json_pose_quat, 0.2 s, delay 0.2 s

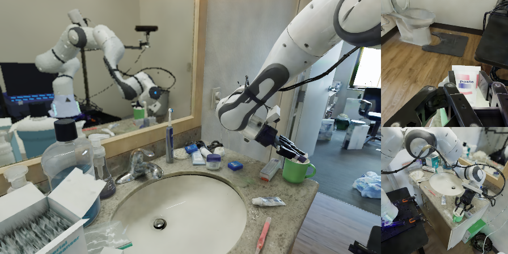R 420 -277 96, -84 -37 -39, -41 91 1, 36. Camera 239 441 409, 68 -65 -33, -68 -73 4
{"arm": {"position": [0.420, -0.277, 0.096], "rotation": [0.540, 0.175, -0.816, 0.112], "gripper": 0.036}}

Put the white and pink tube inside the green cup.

{"arm": {"position": [0.418, -0.276, 0.099], "rotation": [0.542, 0.176, -0.814, 0.112], "gripper": 0.000}}
